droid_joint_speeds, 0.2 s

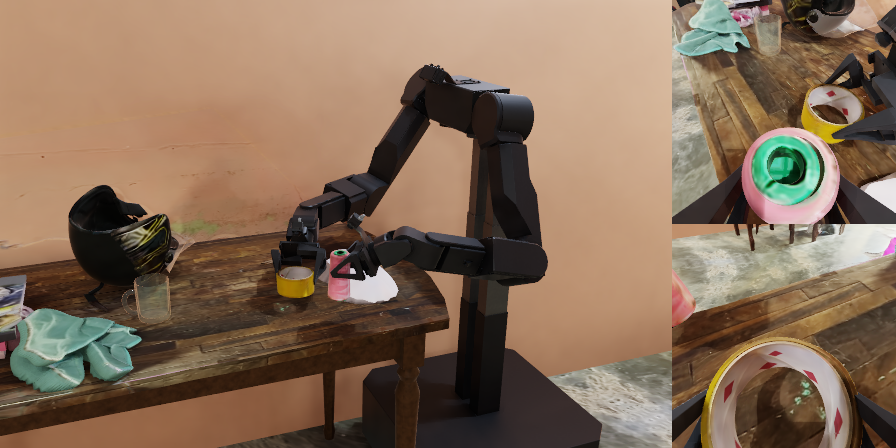R joints -39 -7 35 -54 -16 33 30, 537 162 72, 38 77 -51, 90 -43 1, 90. L joints 8 -29 7 95 40 -32 -46, 472 287 140, 77 -45 -45, -50 -87 1, 48. Camera 983 1690 794, -32 -88 -34, -94 34 0

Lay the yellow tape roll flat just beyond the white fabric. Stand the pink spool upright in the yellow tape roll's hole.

[-0.12, -0.16, 0.14, 0.53, 0.18, 0.02, -0.47, 0.51, 0.00, 0.00, 0.00, 0.00, 0.00, 0.00, 0.01, 0.95]
